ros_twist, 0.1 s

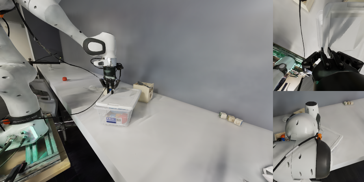R 405 -166 134, 0 0 -100, 57 -82 0, 24. Camera 63 -749 370, 67 67 -32, 71 -70 5

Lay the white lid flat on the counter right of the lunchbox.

twist: {linear: {x: -0.002, y: -0.012, z: 0.150}, angular: {x: 0.00, y: 0.00, z: 0.00}}
gripper: {position: 0.000}
